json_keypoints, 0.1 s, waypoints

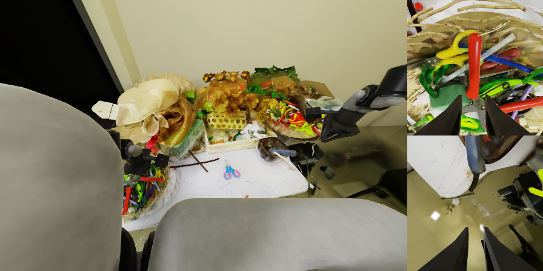R 397 -396 212, 1 1 -100, 90 -43 0, 16. L 314 295 102, 0 1 -100, -100 4 0, 24. Base. Camera 63 61 574, 69 0 -72, 0 -100 0
{"right": {"points": [396.4, -396.8, 331.9, 381.0, -387.9, 211.8, 413.6, -403.6, 211.9]}, "left": {"points": [314.6, 294.1, 221.8, 292.3, 296.0, 101.8, 336.2, 294.4, 101.7]}, "base": [0.0, 0.0, 0.000]}

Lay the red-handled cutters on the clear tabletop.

{"right": {"points": [393.6, -403.9, 331.9, 377.1, -394.6, 212.0, 410.2, -411.2, 211.8]}, "left": {"points": [314.7, 293.2, 220.6, 292.4, 295.2, 100.6, 336.6, 293.6, 100.6]}, "base": [-0.4, 0.2, 0.001]}
